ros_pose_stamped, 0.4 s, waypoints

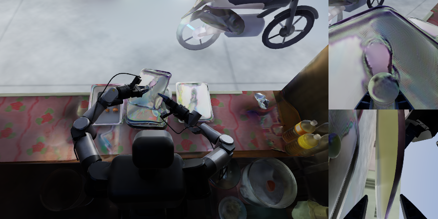R 558 -65 215, 68 73 -4, -10 15 98, 41. L 618 28 217, 50 -76 -42, -81 -58 9, 22. Camera -139 -49 1292, 48 -3 -88, -3 -100 2
right_pose: {position: {x: 0.5582, y: -0.0650, z: 0.2155}, orientation: {x: 0.204, y: 0.692, z: 0.620, w: 0.309}}
right_gripper: {position: 0.0408}
left_pose: {position: {x: 0.6185, y: 0.0285, z: 0.2174}, orientation: {x: 0.761, y: -0.363, z: 0.460, w: 0.280}}
left_gripper: {position: 0.0223}

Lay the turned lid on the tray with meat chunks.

right_pose: {position: {x: 0.5209, y: -0.1067, z: 0.2158}, orientation: {x: 0.208, y: 0.690, z: 0.620, w: 0.309}}
right_gripper: {position: 0.0600}
left_pose: {position: {x: 0.6187, y: 0.0282, z: 0.2184}, orientation: {x: 0.759, y: -0.363, z: 0.461, w: 0.280}}
left_gripper: {position: 0.0000}
